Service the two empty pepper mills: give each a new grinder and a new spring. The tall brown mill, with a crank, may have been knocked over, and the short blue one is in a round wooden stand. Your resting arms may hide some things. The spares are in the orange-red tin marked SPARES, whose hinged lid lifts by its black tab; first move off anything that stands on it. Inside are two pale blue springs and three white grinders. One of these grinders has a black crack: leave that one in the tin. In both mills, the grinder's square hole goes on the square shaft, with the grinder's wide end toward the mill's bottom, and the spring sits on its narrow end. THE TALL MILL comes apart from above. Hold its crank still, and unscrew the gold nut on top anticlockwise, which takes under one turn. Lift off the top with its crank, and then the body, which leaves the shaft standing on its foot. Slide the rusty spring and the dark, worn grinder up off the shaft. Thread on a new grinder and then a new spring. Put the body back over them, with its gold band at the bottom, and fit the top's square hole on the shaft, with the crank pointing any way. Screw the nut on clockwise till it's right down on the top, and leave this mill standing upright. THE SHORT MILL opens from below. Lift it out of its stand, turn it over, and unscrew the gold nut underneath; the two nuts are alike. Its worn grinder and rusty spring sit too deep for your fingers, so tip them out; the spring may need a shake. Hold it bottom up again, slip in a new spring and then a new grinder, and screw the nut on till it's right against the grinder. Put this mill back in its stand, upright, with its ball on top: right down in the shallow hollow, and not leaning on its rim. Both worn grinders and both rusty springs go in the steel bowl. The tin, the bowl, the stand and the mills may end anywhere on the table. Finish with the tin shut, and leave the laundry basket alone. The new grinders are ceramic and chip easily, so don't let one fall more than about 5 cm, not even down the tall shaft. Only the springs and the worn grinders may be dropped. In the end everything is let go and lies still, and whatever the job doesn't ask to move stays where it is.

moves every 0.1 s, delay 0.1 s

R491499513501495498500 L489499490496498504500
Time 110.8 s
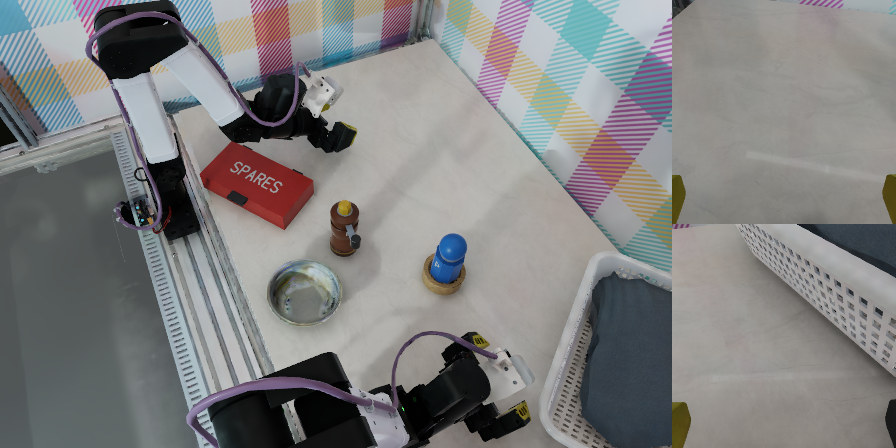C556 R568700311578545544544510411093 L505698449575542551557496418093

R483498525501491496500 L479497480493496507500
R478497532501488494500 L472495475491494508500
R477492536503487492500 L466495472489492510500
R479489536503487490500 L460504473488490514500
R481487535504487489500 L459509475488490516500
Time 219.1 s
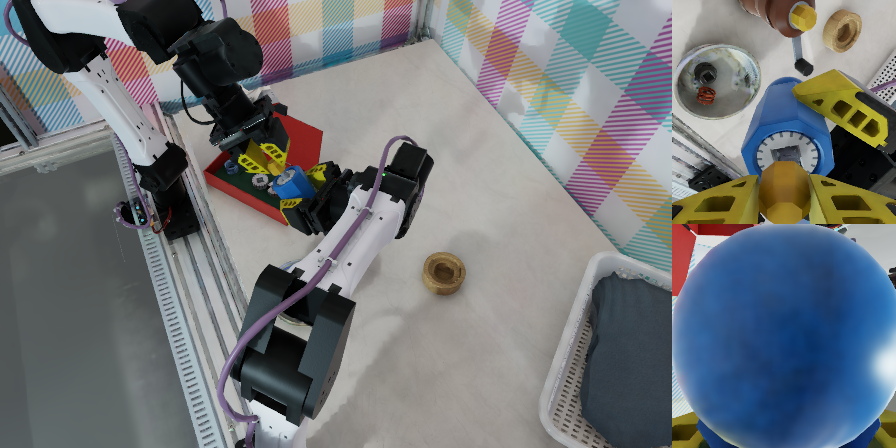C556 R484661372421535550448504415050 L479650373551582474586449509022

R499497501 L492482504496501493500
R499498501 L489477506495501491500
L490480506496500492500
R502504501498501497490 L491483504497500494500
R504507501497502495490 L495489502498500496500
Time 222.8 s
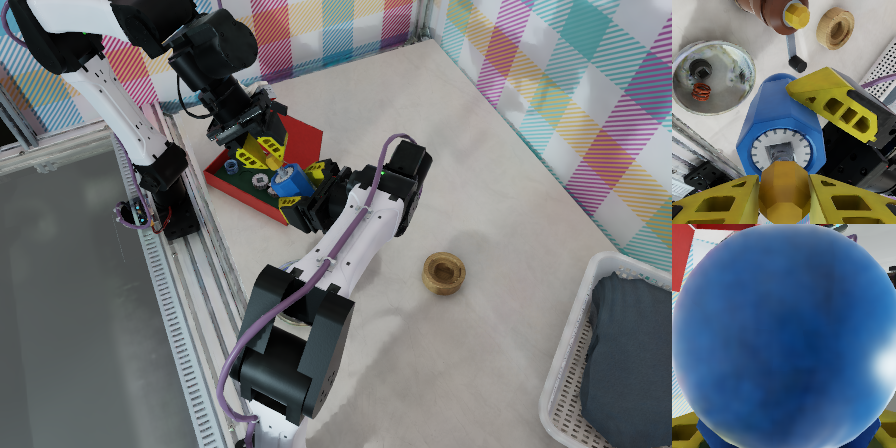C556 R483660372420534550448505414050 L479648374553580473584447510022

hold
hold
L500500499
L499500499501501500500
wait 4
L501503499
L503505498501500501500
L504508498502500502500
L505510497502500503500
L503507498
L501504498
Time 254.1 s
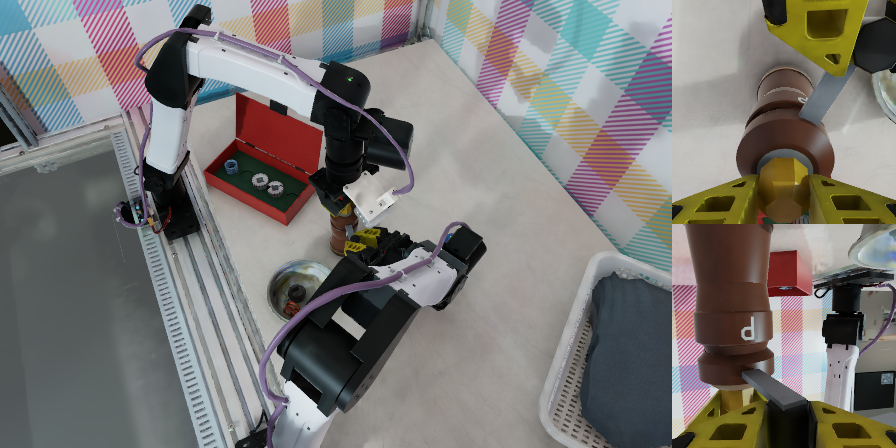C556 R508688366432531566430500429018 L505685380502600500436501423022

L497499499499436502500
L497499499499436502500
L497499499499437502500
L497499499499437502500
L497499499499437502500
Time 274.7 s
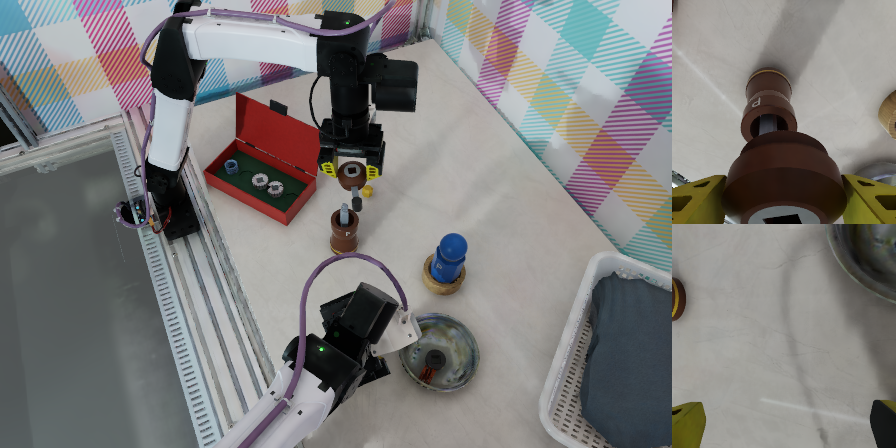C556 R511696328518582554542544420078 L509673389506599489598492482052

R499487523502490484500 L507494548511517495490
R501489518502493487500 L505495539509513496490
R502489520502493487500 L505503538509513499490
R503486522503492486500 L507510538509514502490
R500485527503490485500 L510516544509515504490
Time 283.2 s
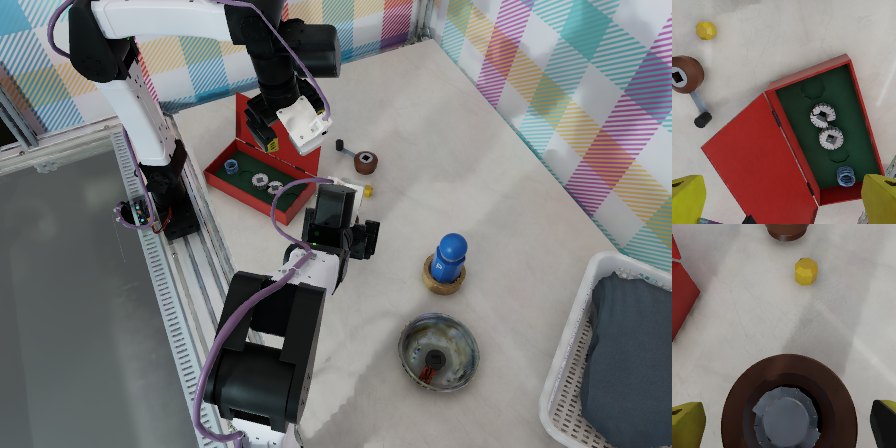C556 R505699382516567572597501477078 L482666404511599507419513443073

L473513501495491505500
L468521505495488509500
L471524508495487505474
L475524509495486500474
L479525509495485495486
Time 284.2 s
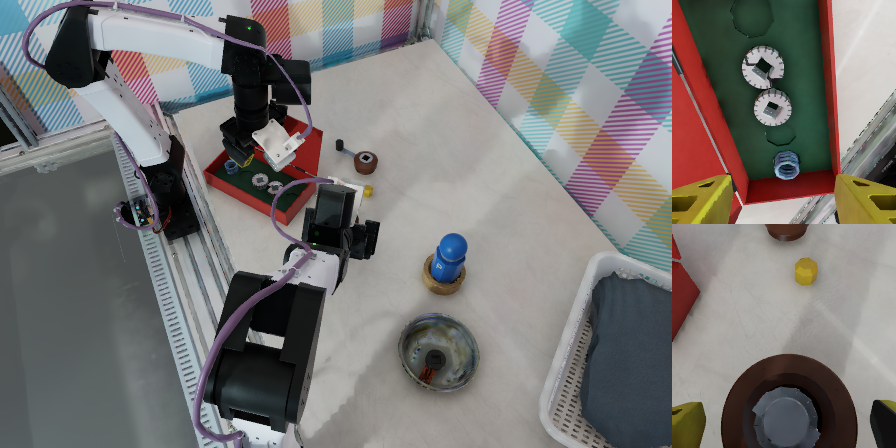C556 R505699382516567572597501477078 L462688413492600504435498424048

L506509502497491489500
L508506500498492490500
L508505499498493490500
L507506499498494492500
L506504499498494492500
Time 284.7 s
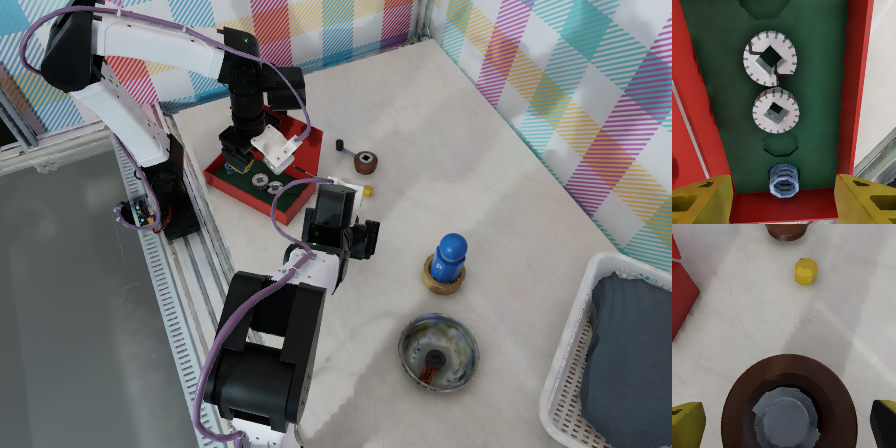C556 R505699382516567572597501477078 L460696416494600503441499419048

L507502499498494492500
L506503499497494492500
L506503498497495493500
L506503498498495493500
L507500497498496493500
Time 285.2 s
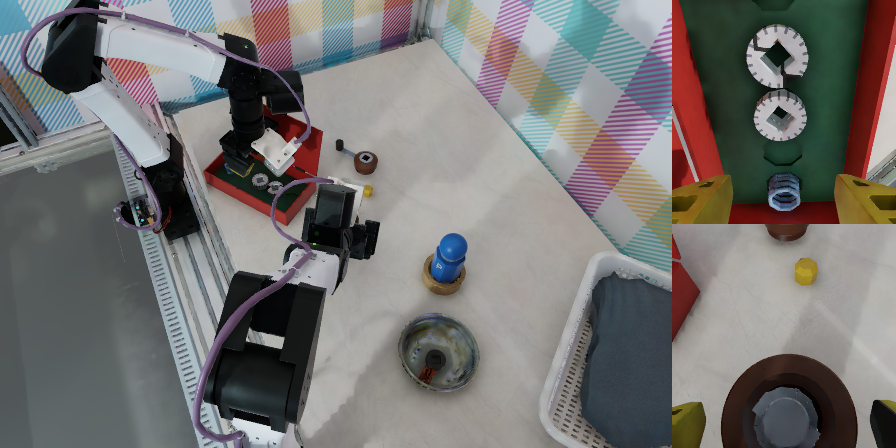C556 R505699382516567572597501477078 L460700417495600503445499417048

L507498497498496493500
L507495497498497493500
L506495496498497494500
L505495496498497494500
L505495496498497494500
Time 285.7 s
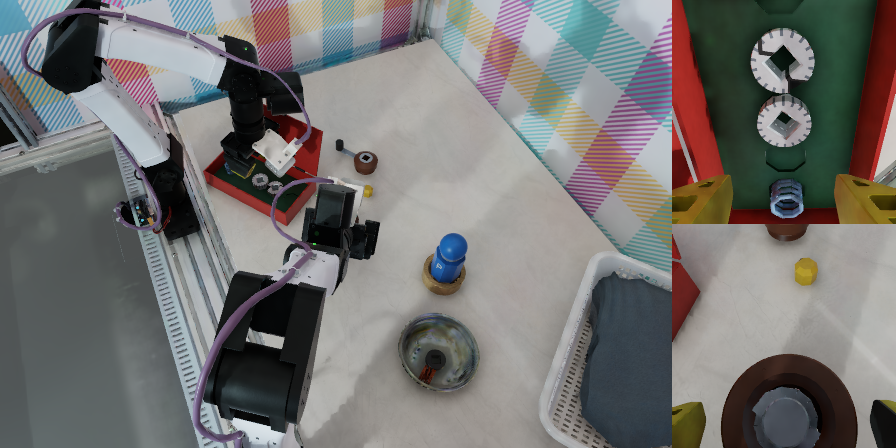C556 R505699382516567572597501477078 L460700418496600503445500416048

L505495496498497495500
L503496497498498496500
L502498498
hold
hold
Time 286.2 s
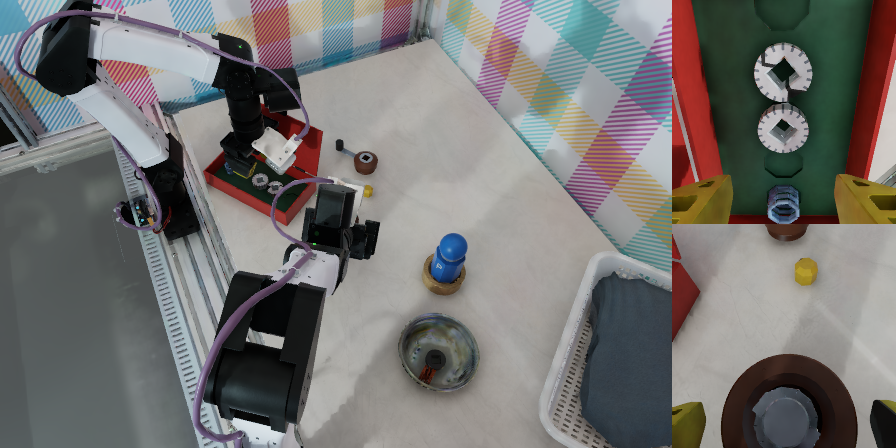C556 R505699382516567572597501477078 L461699417501600501447501415048

hold
hold
R500500500500500500467 L500510500
R500500500500500500467 L501520500
R500500500500500500482 L501524500
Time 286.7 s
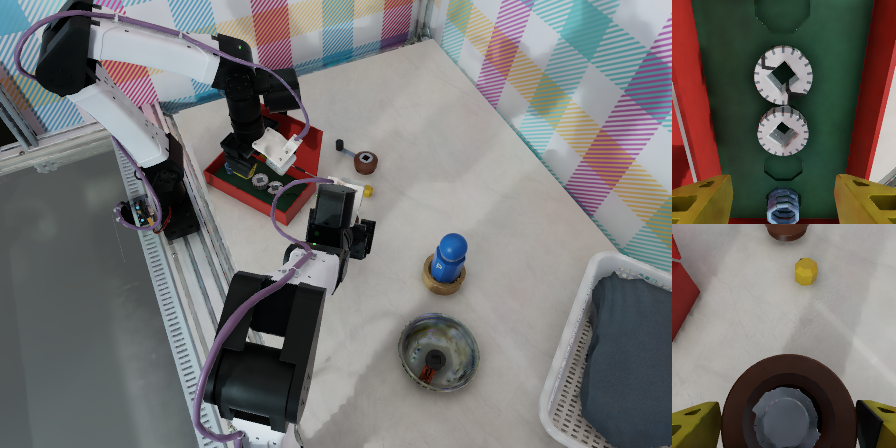C556 R505699382516567572597501477057 L461701416501600500447501415048

R500500500500499500494 L503521501
R500500500500499500494 L505519501
R499500500500499500494 L505519501
R499500500500499500504 L503519501
L503519501
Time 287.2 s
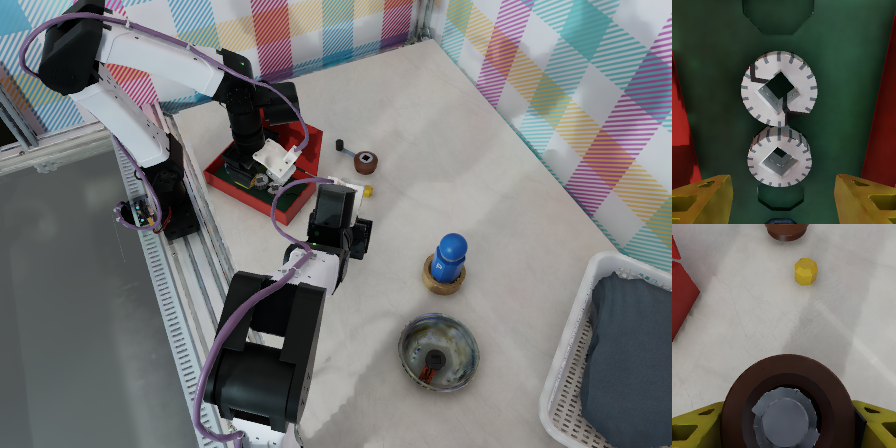C556 R505699382516567572597501477052 L461708416502600500447501415048

R499493500 L502514501
R499486499 L502509501
R500479499 L502505500
R500473499 L500504500
R500468498 L499504500
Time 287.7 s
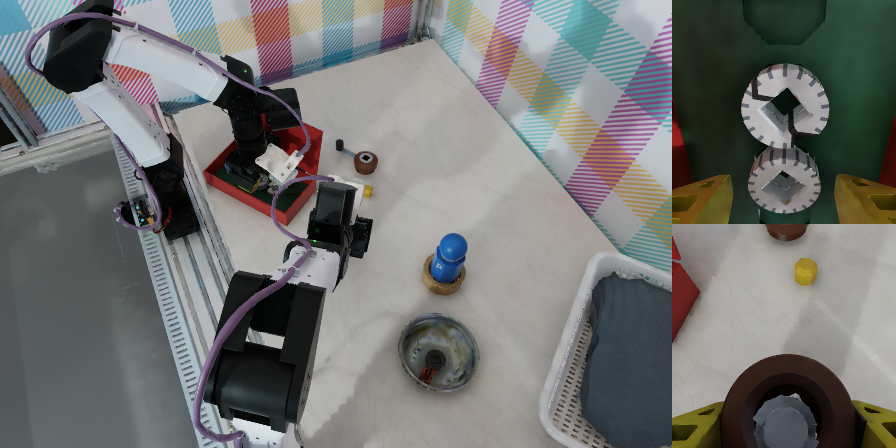C556 R506698382516568571597501477052 L462711417503600501448502415048

R499464497 L499504500
R499460497503500499500 L499504500
R500458497503500499500 L499502500
R499452496506500498500
R499446495509500497500
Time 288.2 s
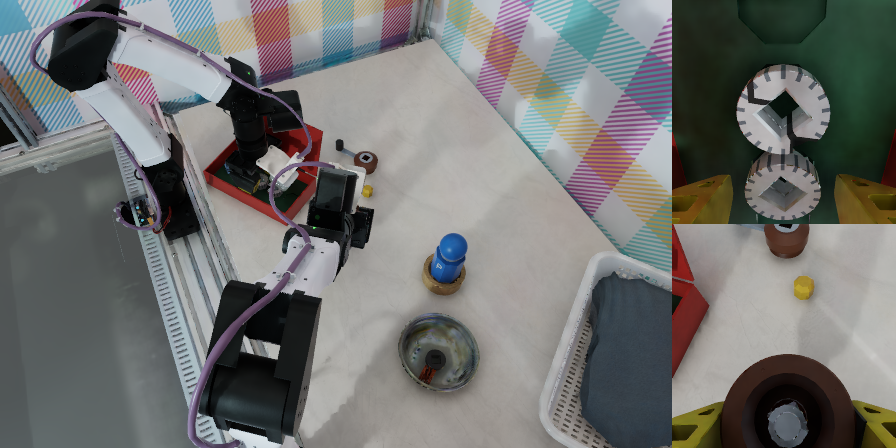C556 R506690383516568571597501477052 L462712417501600500448501415048

R498441493512500497500
R499437493514500496500
R498437492515500496500
R498438491515500496500
R500441490510500497500
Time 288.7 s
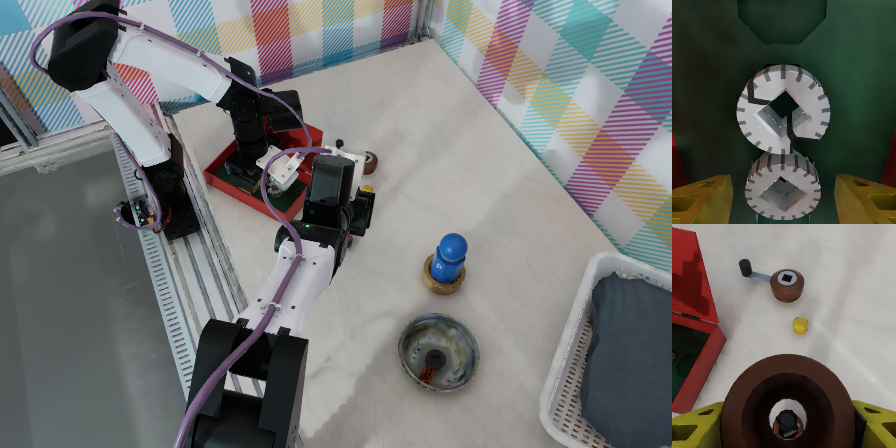C556 R505674381518559579597501477052 L462712417501600500448501415048

R502443489506500498500
R511459479501499499500
R519476467498499500500
R524491459495499501500
R521503458494498501500
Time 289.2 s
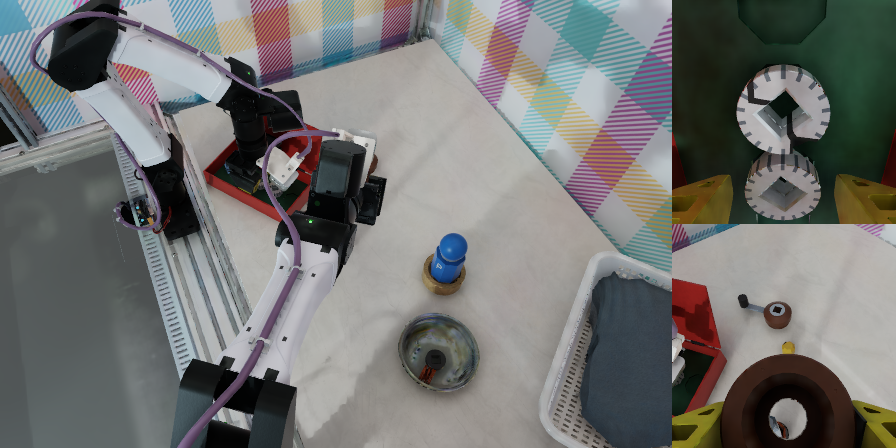C556 R511661377520555581597501475052 L462712417501600500448501415048

R515512459494496501500
R511517461494495501500
R509525463494495501500
R508528466495495501500
R506529469496495501500
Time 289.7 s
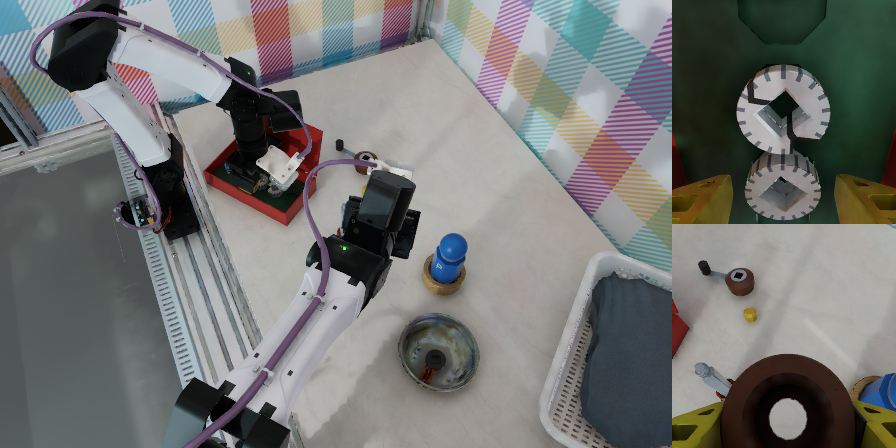C556 R522667364521562576596501473052 L462712417501600500448501415048

R505529474498495500500
R504528479500495499500
R503527484501495498500
R503523490503495497500
R502521495504495497500
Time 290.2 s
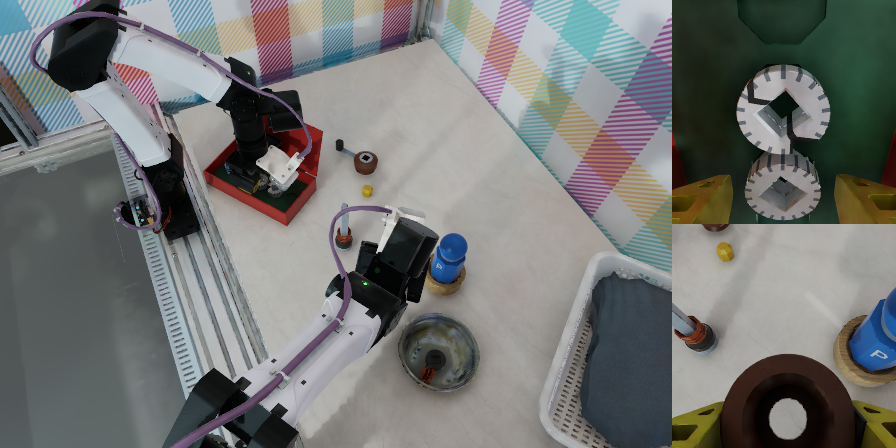C556 R526683353518569570597502474052 L462712417501600500448501415048

R501518499504496497500
R500517500503496498500
R500514500503497499500
R501512499503497499500
R500514498502498499500
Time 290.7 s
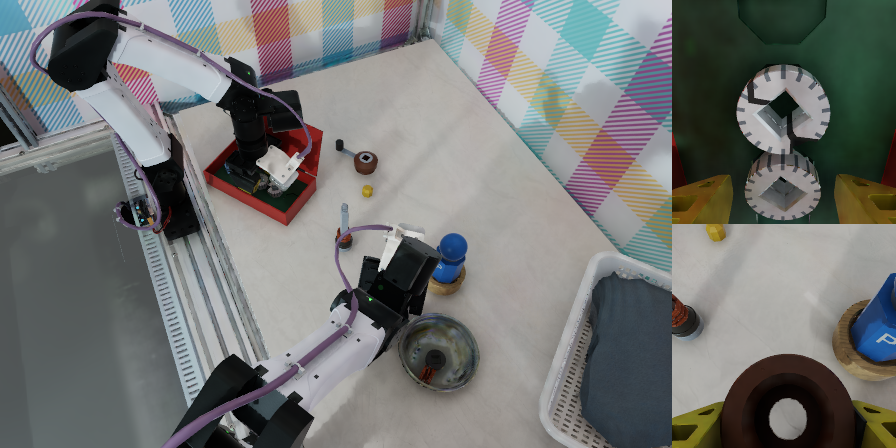C556 R527691352517569571597501476052 L462712417501600500448501415048

R498514498502498499500
R497513499502498499500
R497509499502498499500
R498507500503498499500
R497507499503498499500
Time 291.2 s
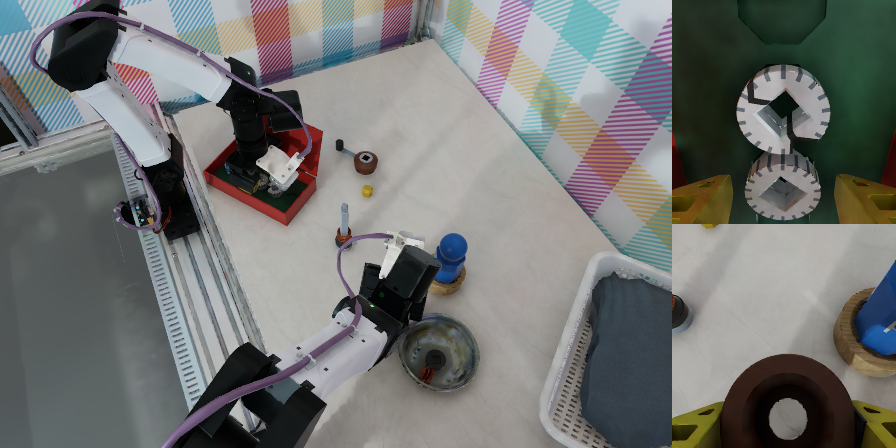C556 R527695352517568571597501476052 L462712417501600500448501415048

R497510499502498499500
R496511498
R497509498
R496505498502498500500
R497502498502498500500
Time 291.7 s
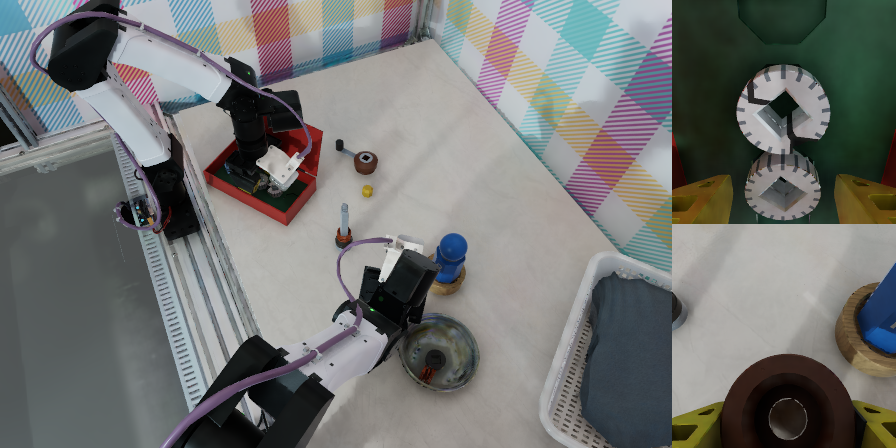C556 R527698352517568571597500476052 L462712417501600500448501415048

R496502498
R496502498
R496503498
R497502498
R498500499
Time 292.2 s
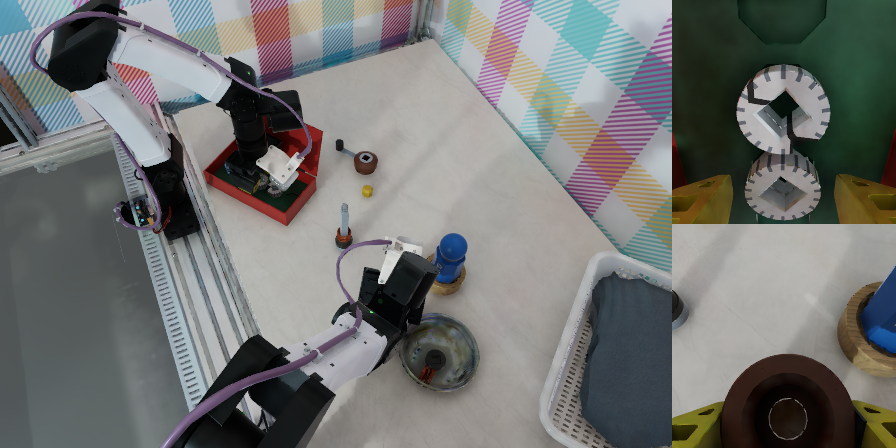C556 R527699352517568572597501477052 L462712417501600500448501415048

hold
hold
hold
hold
hold
R500499499500500499528
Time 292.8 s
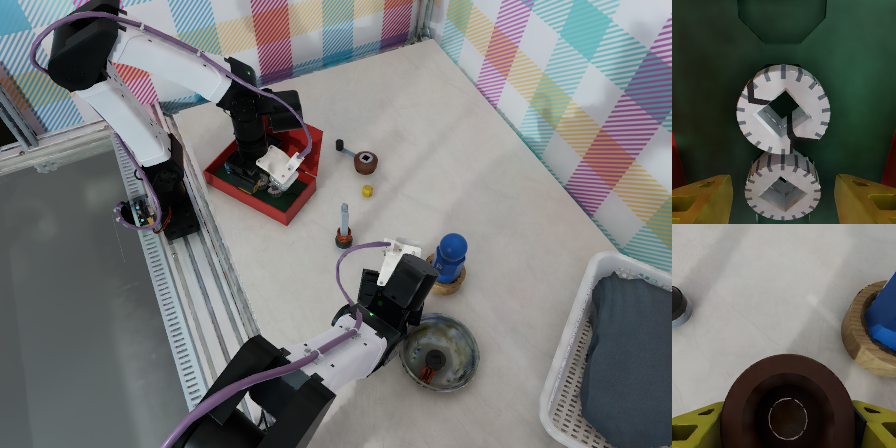C556 R527699352516567572597501478052 L462712417501600500448501415048

R500499499500500499528
R500499499500500500517
R499501497
R496491486
R494481476
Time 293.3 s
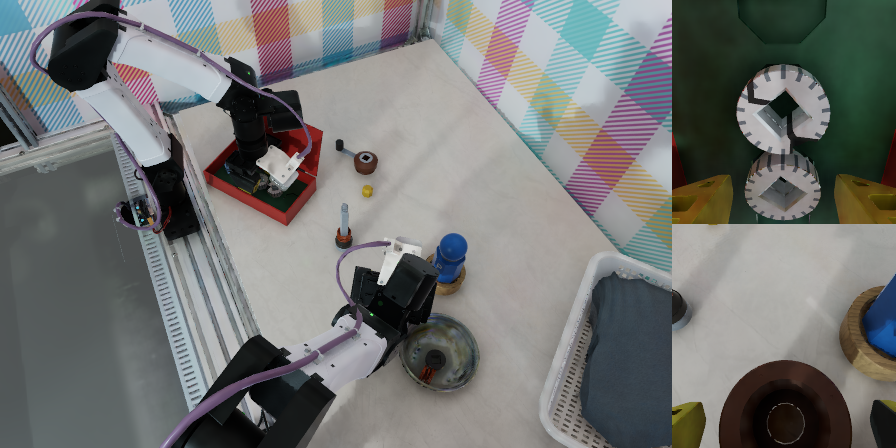C556 R527698352517566573597500478079 L462712417501600500448501415048

R483479468500500500500
R472487465
R470504471495499505500
R465516477496499506500
R460523483498499506500
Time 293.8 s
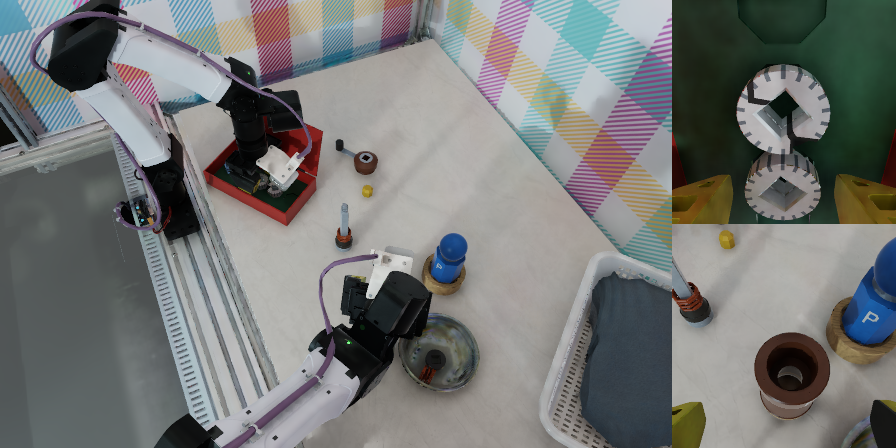C556 R522687342521560578597496477079 L462712417501600500448501415048

R452525483500500505500
R468514490501502503500
R475509499505505501500
R477510507507506500500
R469515509509506500500
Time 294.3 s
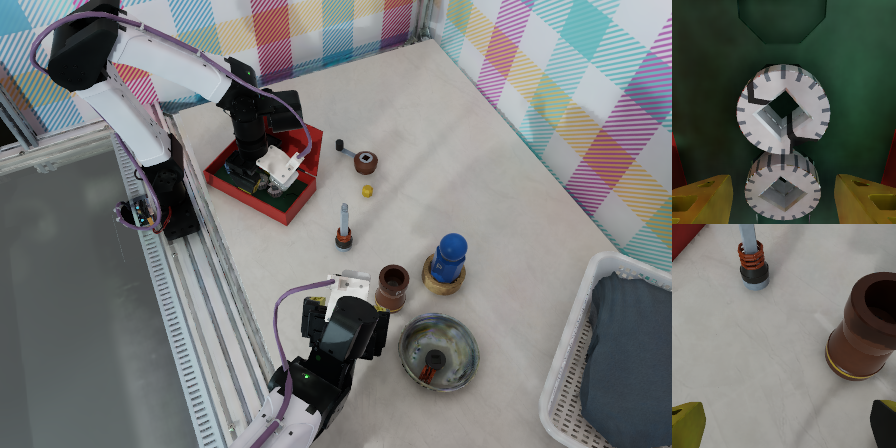C556 R505694338514559580599500483079 L462712417501600500448501415048

R482508508508508499500
R499499518511510498480
R510495529513511498480
R508499536513509498490
R503503537513507498500
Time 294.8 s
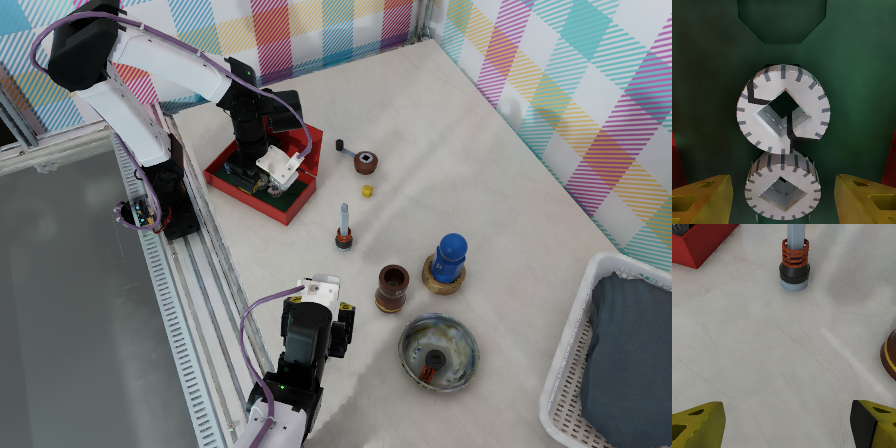C556 R496703344514554583599501483059 L462712417501600500448501415048

R508496539515507497500
R515486543517507497500
R519483545517506497500
R518479546517505497500
R516479540515505498500
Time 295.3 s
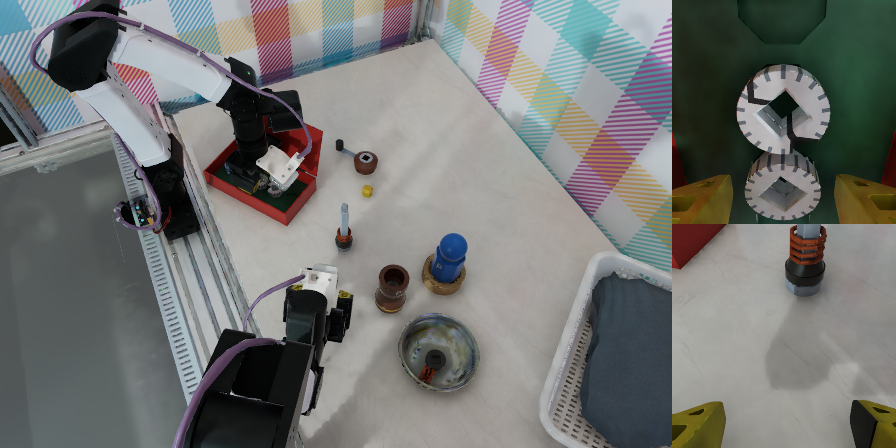C556 R496709354515549586598500482059 L462712417501600500448501415048

R514484531511505498500
R513490526508505499500
R513495522506504500500
R512499519504504500500
R511499517503504500500
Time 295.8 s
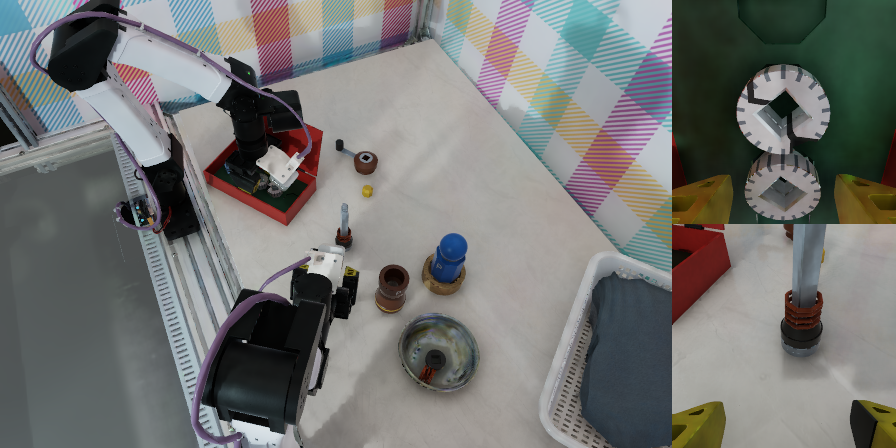C556 R500706363517540590598500481059 L462712417501600500448501415048

R509499517503503500500
R508499516503503500500
R508501515503503500500
R508501513502503500500
R507500511502503501500
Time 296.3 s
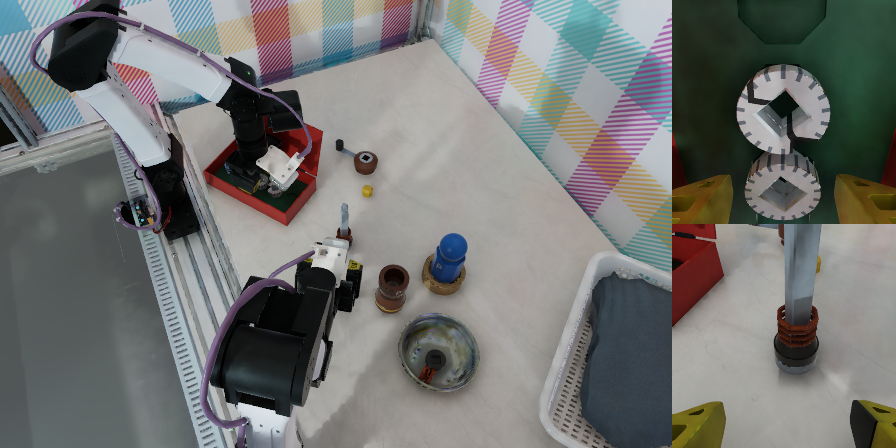C556 R501706367518539590598500481059 L462712417501600500448501415048

R507499509502503500500
R506500507501503500500
R506501507501503501500
R506501507501503501500
R504501505
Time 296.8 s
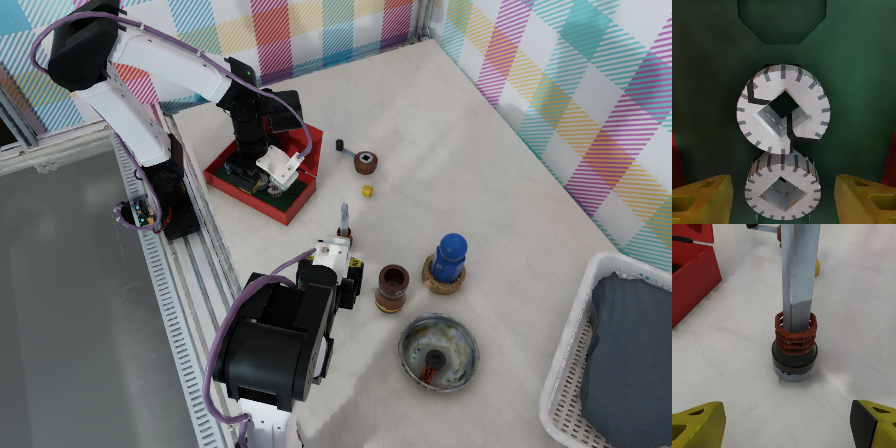C556 R501706368518538591598500480059 L462712417501600500448501415048

R503500502
R503500501
R503500501
hold
hold
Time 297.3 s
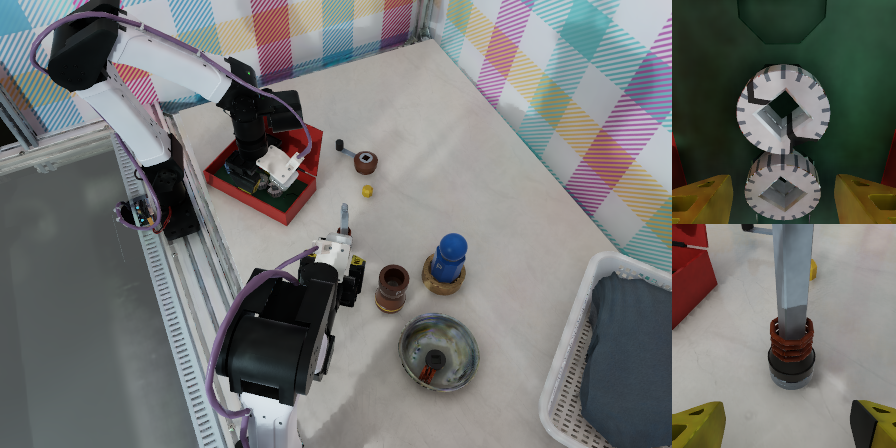C556 R502706369519538591598501479059 L462712417501600500448501415048

hold
hold
hold
R502504510
R504507519
R505507519
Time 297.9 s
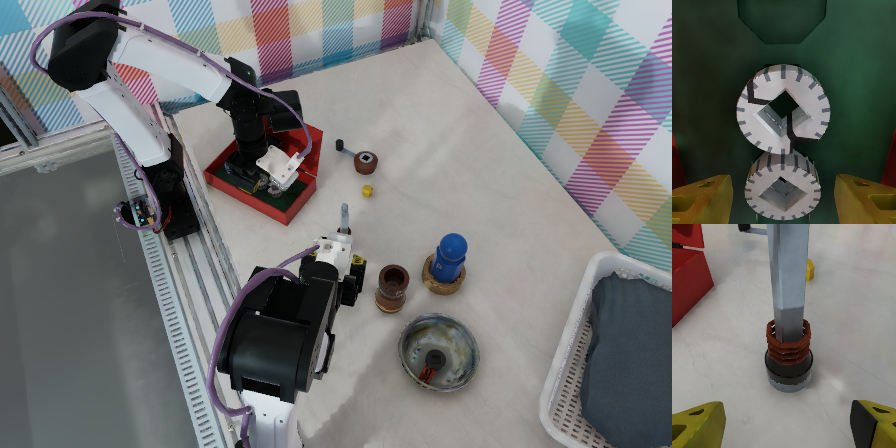C556 R503707372520538591598501478059 L462712417501600500448501415048

R504506516
R503506513
R503507513
R502505508
R501504506
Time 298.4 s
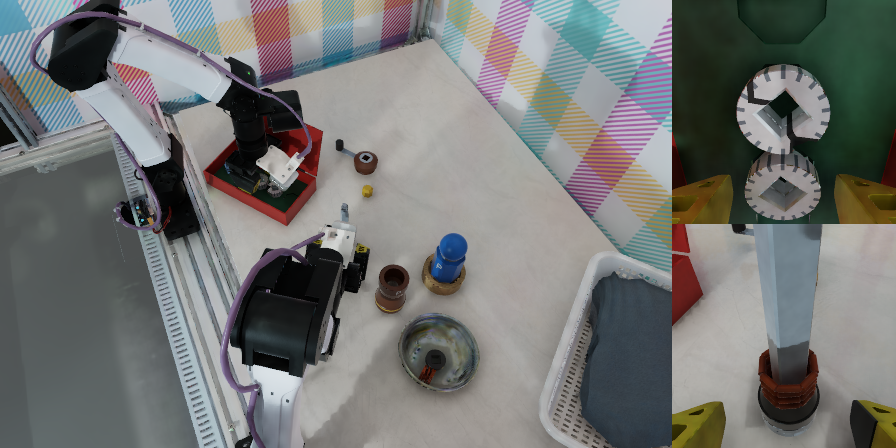C556 R504709378520537591598501478059 L462712417501600500448501415048

R501504506
R501506507
R501507507
R501507507
R501506506
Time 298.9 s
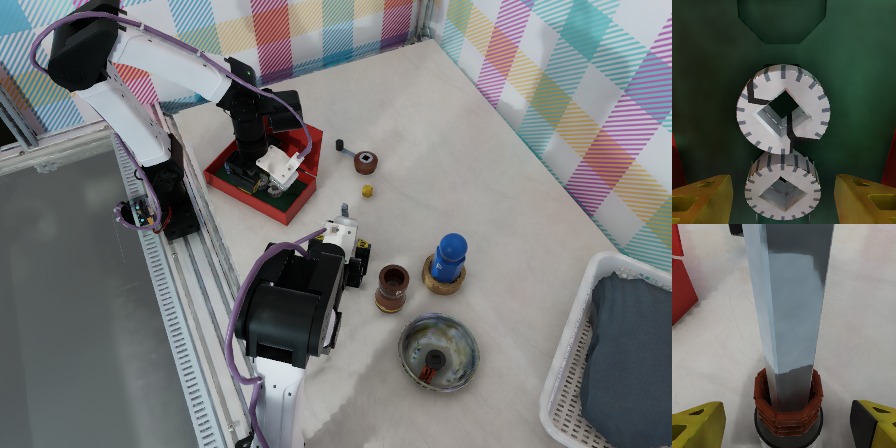C556 R505710381520537591598501478059 L462712417501600500448501415048

R500504503
R500504500
R499505499
R499505499
R499505499
R499504499
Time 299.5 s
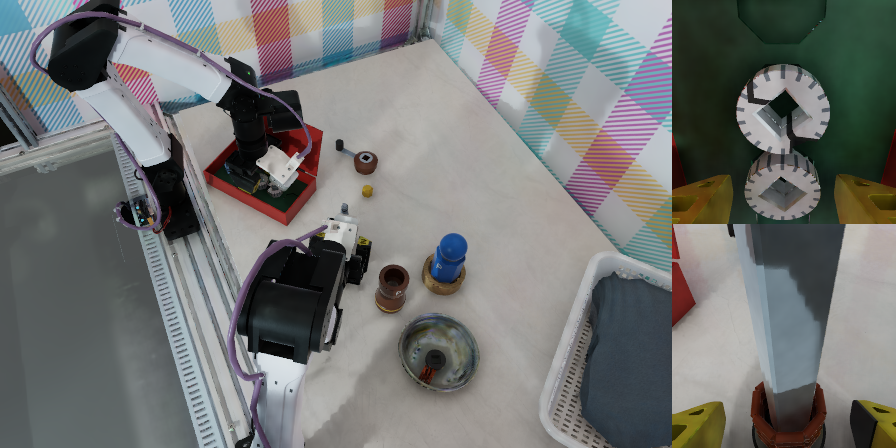C556 R505711382520536591598501478059 L462712417501600500448501415048

R499503499
R499503499
R499503499
R499503499
R499503499
R499502499
R499502499
R499502499
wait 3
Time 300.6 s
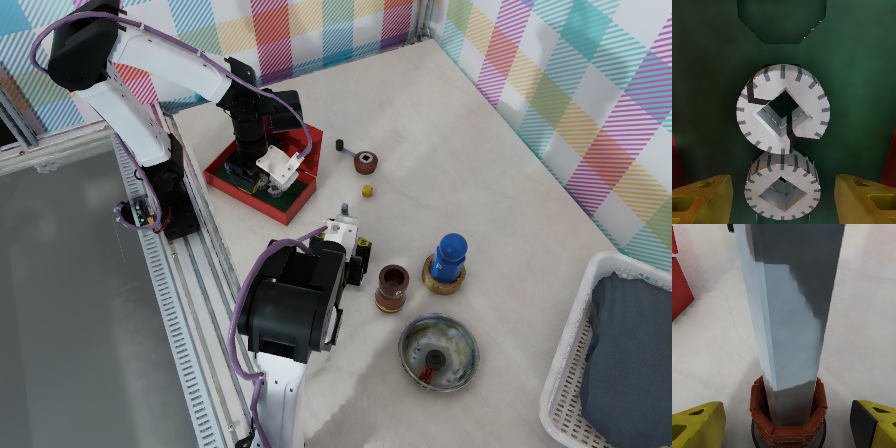C556 R505711382520537591598501478059 L462712417501600500448501415048

hold
hold
hold
R500499500500500499468
R500499500500500499468
R500499500500500500483
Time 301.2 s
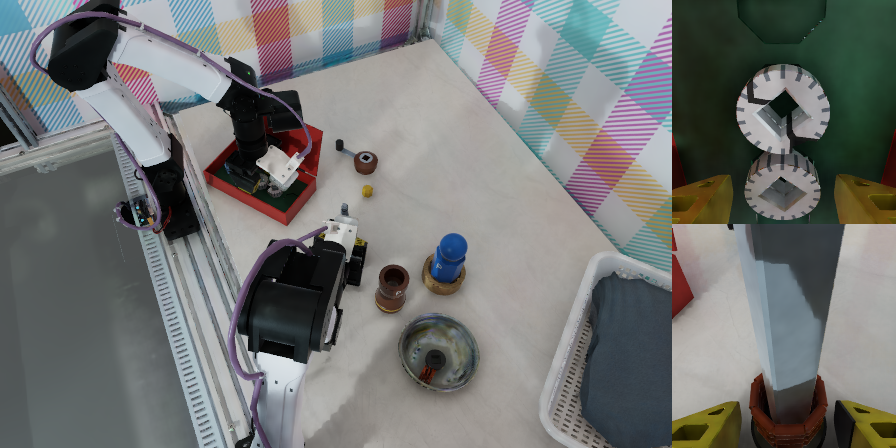C556 R505712382520538590598501478033 L462712417501600500448501415048

R500499500500500500495
R500499500500500500495
R500499500500500500495
R500499500500500500505 L500500500500500500480
L500500500500500500480
L500500500500500500489
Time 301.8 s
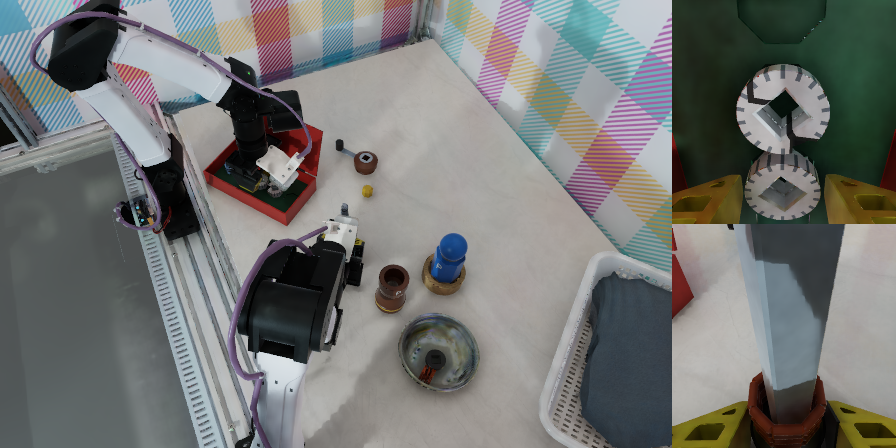C556 R505712382520538590598501478033 L462712417501600500448501415033

L500500500500500500494
L500499500500500500494
L500499500500500500494
R500491500 L500485500500500500504
R500483500 L500470500
R500475500 L503460496498500497500
R500468501 L508455492496500493500
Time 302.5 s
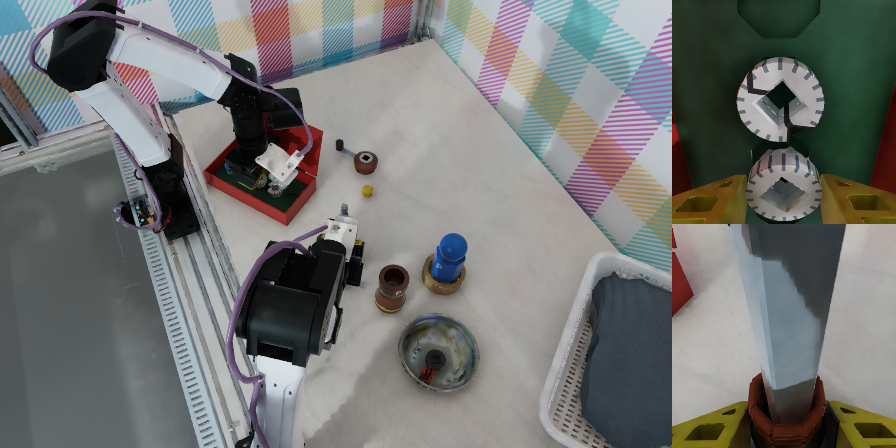C556 R505710381520540590598501478033 L462707417500600500447500415033

R500465502 L513460485491500487500
R500466502 L517465477486500483500
R500467502 L521468472482500480500
R500467502 L526466470481500477500
R500466503 L531464470480500475500
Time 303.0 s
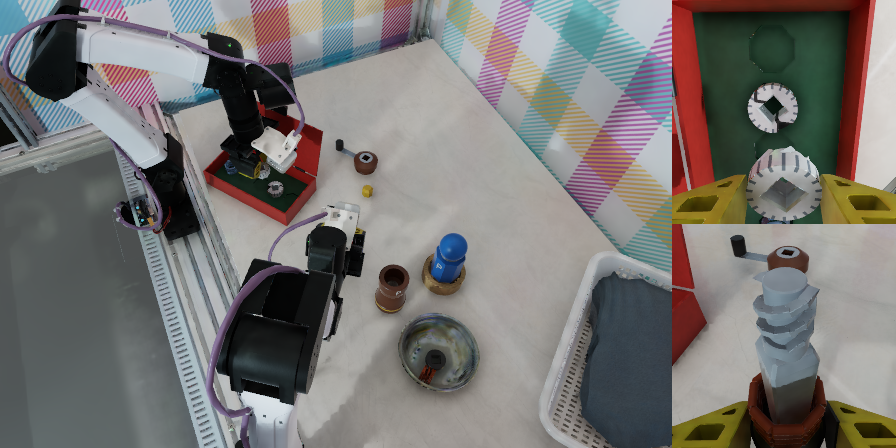C556 R505701381520540590598501478033 L465697412514599490447499415033

R500466503 L535462470480499473500
R500464503504500499500 L537461470479499472500
R499463502505500498500 L540459471479498470500
R499461502508500498500 L540459470479499470500
R500458503509500497500 L538460470479499470500
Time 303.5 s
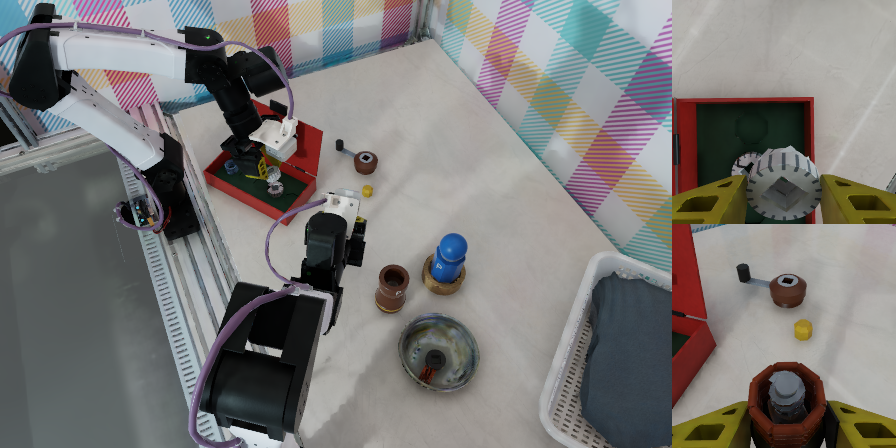C556 R505690381520538590597501478033 L473687402539587470447494416033

R502455503508500498500 L536460469478500470500
R501452503507500498500 L536458468478500470500
R509457493505500498500 L537454467478501469500
R516465482503500499500 L537451467478502468500
R525480471 L536450469479502469500
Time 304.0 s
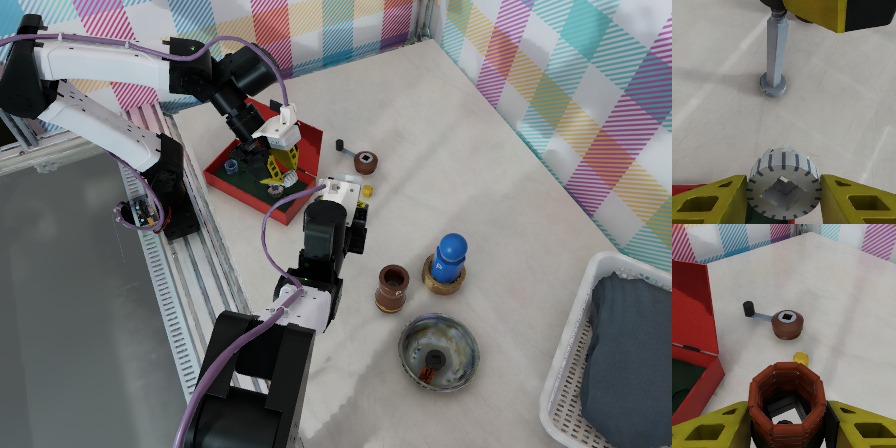C556 R507678380521533592597501477033 L481681394558569456447490416033

R527491466 L534448471480502469500
R516501471499496500500 L529451477483502472500
R512508470498495500500 L527449478484501472500
R512506470499494500500 L526446477483501471500
R511503472500495499500 L522449478485502473500
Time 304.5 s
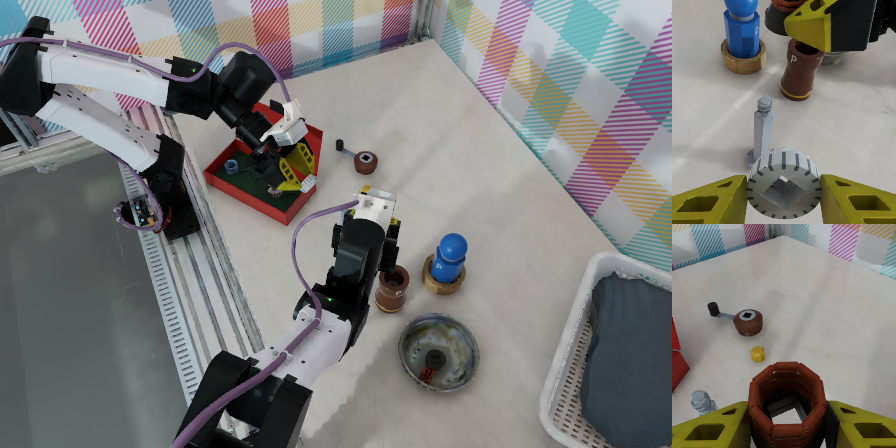C556 R520676367525534590596501473033 L490674385571544446446486417033

R512502472500495499500 L522447479485501472500
R511503472501494499500 L523446479484501471500
R510504474500494499500 L521451481486501474500
R511506472500494499500 L521450483485499473500
R510506472501493499500 L522445484484498471500
